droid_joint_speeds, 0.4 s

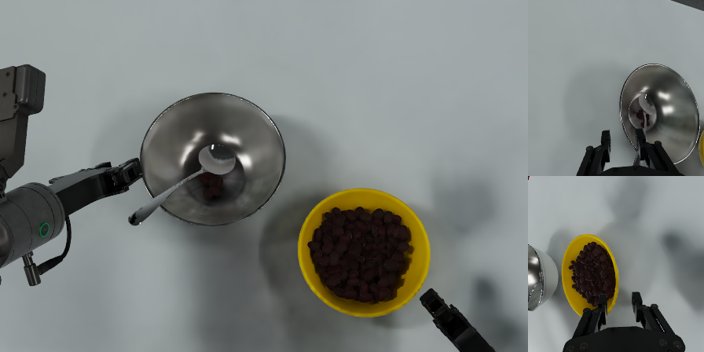R joints -1 71 -62 -124 115 -28 -21, 310 -204 77, 68 24 -69, -42 -64 -64, 31. L joints -3 28 17 -104 -75 47 30, 464 139 98, 59 -38 -71, -6 -90 43, 31. Camera 122 -16 895, 39 0 -92, -1 -100 0

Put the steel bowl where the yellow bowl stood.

done
